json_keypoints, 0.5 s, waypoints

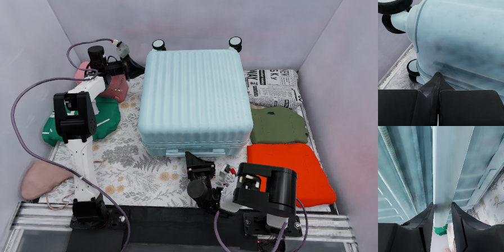R 226 -5 82, 98 13 -15, -15 -7 -99, 26. L 591 206 163, 39 -92 -8, -92 -39 3, 0. Camera -97 -3 847, 51 0 -86, 3 -100 1
{"right": {"points": [108.0, -20.4, 100.4, 229.0, -3.6, 104.7, 222.3, -7.0, 59.0]}, "left": {"points": [544.0, 316.2, 173.2, 581.5, 202.1, 163.4, 599.9, 210.0, 162.8]}}

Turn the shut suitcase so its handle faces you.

{"right": {"points": [105.0, -11.5, 107.5, 223.0, 11.3, 99.9, 220.3, 9.9, 80.1]}, "left": {"points": [543.6, 292.2, 176.8, 570.3, 175.0, 168.5, 589.4, 181.1, 167.9]}}
